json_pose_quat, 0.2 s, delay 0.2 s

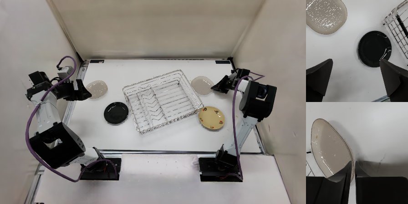R 487 -378 19, 64 37 -67, -27 -71 -65, 4. L 320 399 205, 69 -35 -63, -24 -94 26, 85. Camera -120 23 855, 51 1 -86, 0 -100 -1
{"right": {"position": [0.487, -0.378, 0.019], "rotation": [0.289, -0.880, 0.249, -0.283], "gripper": 0.004}, "left": {"position": [0.320, 0.399, 0.205], "rotation": [0.170, 0.902, -0.057, 0.392], "gripper": 0.085}}

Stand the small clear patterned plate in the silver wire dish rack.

{"right": {"position": [0.486, -0.379, 0.048], "rotation": [0.284, -0.880, 0.251, -0.285], "gripper": 0.000}}
